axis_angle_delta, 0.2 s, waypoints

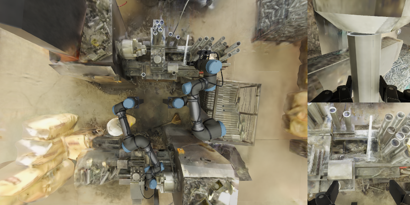R 372 -351 1329, 46 -3 -89, -2 -100 2, 87. L -1004 111 1055, -64 33 -69, -75 -5 66, 46. Camera 51 10 2105, -4 -1 -100, 0 -100 1

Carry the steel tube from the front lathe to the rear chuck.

left position: 0.0 -0.6 -0.5; rotation: 0.30 -0.94 0.15 0.2; gripper: 0.6
